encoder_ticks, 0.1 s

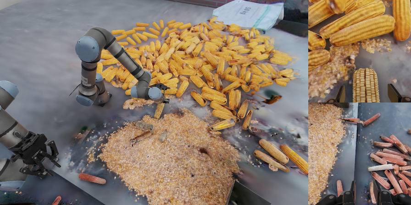R joints -72 -53 -112 -78 80 16, 369 -374 424, 48 -2 -88, -3 -100 1, 33. L joints -78 -108 -122 -37 125 -86, 478 425 61, -8 57 -82, 99 14 0, 72. Camera 833 -496 1114, -28 62 -73, 91 41 0
1224,1450,769,1162,2964,2234,33,1155,822,659,1623,3467,1072,72

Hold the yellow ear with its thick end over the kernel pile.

1224,1450,769,1162,2964,2234,33,1163,791,648,1667,3466,1081,72
